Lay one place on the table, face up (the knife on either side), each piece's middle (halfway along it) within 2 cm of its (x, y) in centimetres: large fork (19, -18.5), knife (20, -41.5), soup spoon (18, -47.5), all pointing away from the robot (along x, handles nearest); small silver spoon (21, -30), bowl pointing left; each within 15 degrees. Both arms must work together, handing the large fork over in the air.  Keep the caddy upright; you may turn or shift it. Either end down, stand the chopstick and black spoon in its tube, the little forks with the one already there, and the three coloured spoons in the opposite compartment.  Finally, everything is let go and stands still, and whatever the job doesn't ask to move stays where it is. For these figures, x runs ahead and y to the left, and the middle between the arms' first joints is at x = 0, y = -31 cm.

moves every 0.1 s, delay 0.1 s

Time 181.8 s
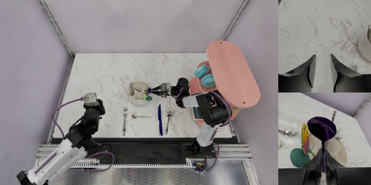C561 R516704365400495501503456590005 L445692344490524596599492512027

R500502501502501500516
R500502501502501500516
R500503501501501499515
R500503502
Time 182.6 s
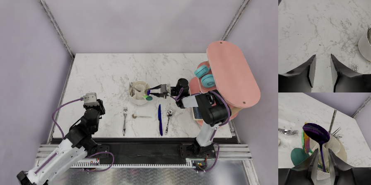C561 R516705365400495501503453588020 L445692344490524596599492512027

R516499496
R528498495
R535496494500500500500
R535491492499506501500
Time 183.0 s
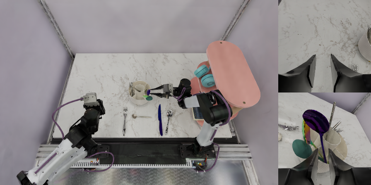C561 R521708366400496504505456590020 L445692344490524596599492512027

R532486491498513502500
R519497478487523501500
R508508472477532501500
R508521465470534498500
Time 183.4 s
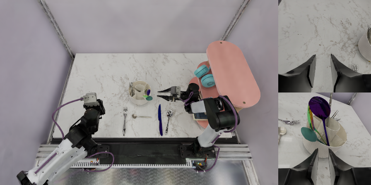C561 R531709361402498519518463591020 L445692344490524596599492512027

R511530463466533496500
R523535471462532494500
R530539475459531493500
R532536481458530493500
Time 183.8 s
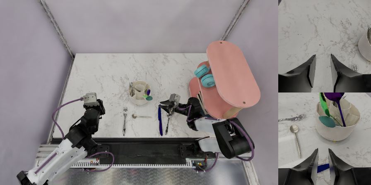C561 R534715347411512544543487589020 L445692344490524596599492512027

R532536480456528494500
R530534481457528494500
R529528483459529494500
R526519487463529493500
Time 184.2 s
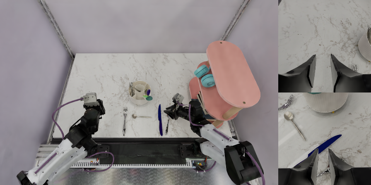C561 R543723341427536558565513575020 L445692344490524596599492512027

R524512489466530493500
R521511488468530492505
R520512486468530491505
R519513485469530491500
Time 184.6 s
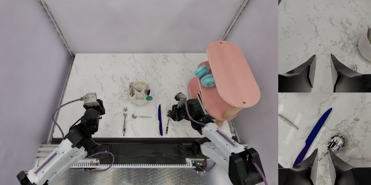C561 R550727337447562558584527548023 L445692344490524596599492512027

R519513485470530491500
R515512484470530491500
R511509484470529491500
R504504486471527490500
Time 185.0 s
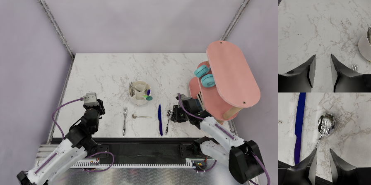C561 R555732332469583545595527516025 L445692344490524596599492512027

R501500488473526489500
R495496491476524488500
R492494494478523487500
R487494501484518487500
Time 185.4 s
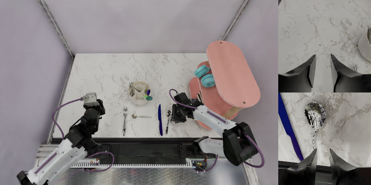C561 R554733328487596524598516490025 L445692344490524596599492512027

R484496507489514488500
R487500506493510490500
R491504505495507492500
R497502502498506494500
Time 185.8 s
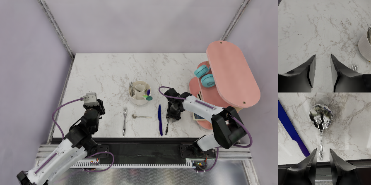C561 R549733330499599512598503480025 L445692344490524596599492512027

R499500502500504496500
R498496503502503498500
R497496504502503499500
R497495504502503499500
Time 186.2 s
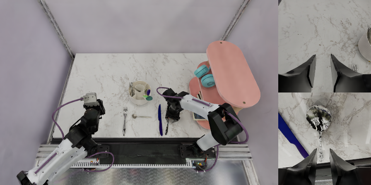C561 R549735329503600509597499477025 L445692344490524596599492512027

R497495504502502499500
R497496504
R498497503
R500499502
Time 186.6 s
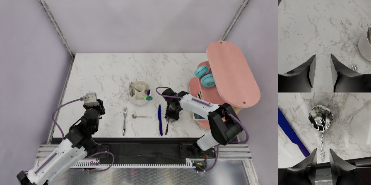C561 R548734330504599511597499476025 L445692344490524596599492512027

hold
hold
R500506500
R499512499500499500500
R499515499
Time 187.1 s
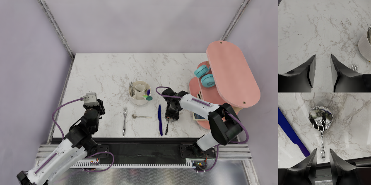C561 R548734330504599511597498475025 L445692344490524596599492512027

R500518499
R501518497
R502516497
R502514497
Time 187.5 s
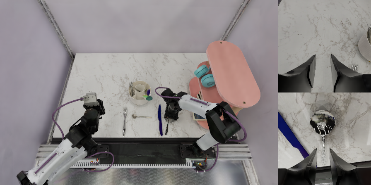C561 R547736331504599511597499476025 L445692344490524596599492512027

R502513497
R502513497
R502513496
R502512496
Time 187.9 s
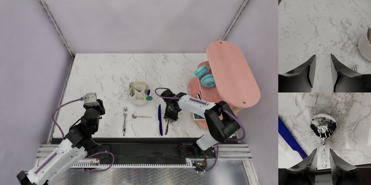C561 R547738331504599512597499476025 L445692344490524596599492512027

R503510496
R503509496
R503508495
R503508495
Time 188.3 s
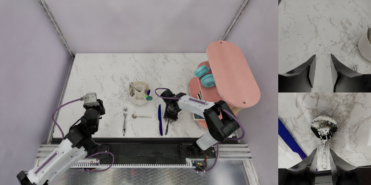C561 R547739331504599512597499476025 L445692344490524596599492512027

R503508495
R503507495498499500475
R502504497499499500475
R499504498499499501483
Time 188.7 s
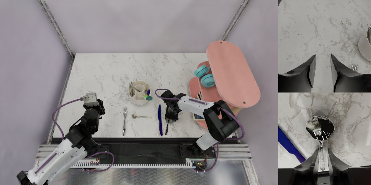C561 R548740330506599511597497476012 L445692344490524596599492512027

R498503499500499502494
R498503499500499502494
R498503499500499502494
R498497499
R498491499
R500490499500493502494
R501488499499487501494
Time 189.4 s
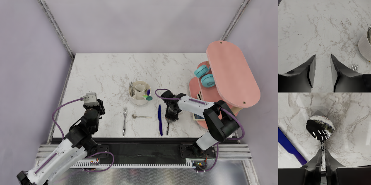C561 R548740330506599511597497476006 L445692344490524596599492512027

R502488500500481501494
R502488500500477501494
R500490502500480502494
R499491503500484503494
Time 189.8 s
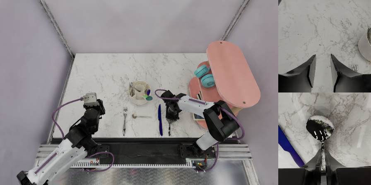C561 R550740330505599511599496490006 L445692344490524596599492512027

R497496503500490503494
R496501503501493503494
R495501503501496503494
R496501502500497503494
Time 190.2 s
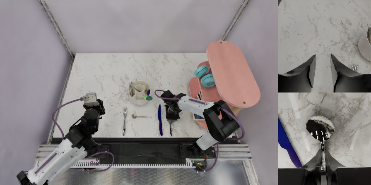C561 R550740330504599511600496499006 L445692344490524596599492512027

R497501501500498502494
R497501501500498502494
R497501501500498502494
R497501501500498502494
R498501501500498502516
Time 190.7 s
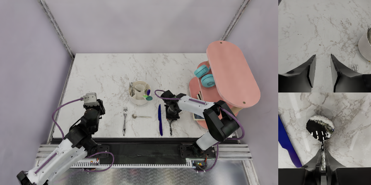C561 R550740330503599511600497500006 L445692344490524596599492512027

R497501501500499502516
R498501501500499502514
R504501501
R505501501
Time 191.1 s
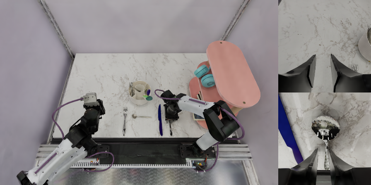C561 R548740330499599511600501501021 L445692344490524596599492512027

R505501501
R505501501
R507494496499500497500
R510486492497500495500
R511475491496501495500
R511465490496501495500
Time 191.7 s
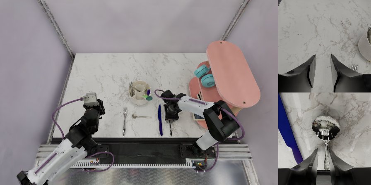C561 R549740329500599510600499502021 L445692344490524596599492512027

R502453501500501500508
R494445512505501503508
R500456522507505504513
R509470526506509503508
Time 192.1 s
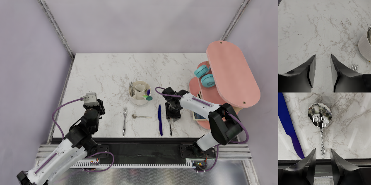C561 R550730330502599510600498502029 L445692344490524596599492512027

R514483522503510502509
R512487518502508501500
R503487512502504501500
R498488507
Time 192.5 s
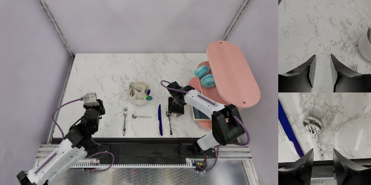C561 R554727337502599514600499492039 L445692344490524596599492512027

R497489504
R497489504
R497489504
R497489504
R497490503
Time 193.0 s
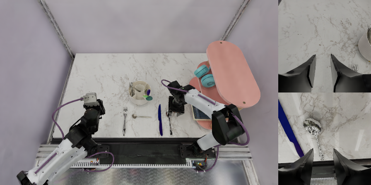C561 R554727338502599515600499492039 L445692344490524596599492512027

R498494500
R500497498
R500498498
R499498499
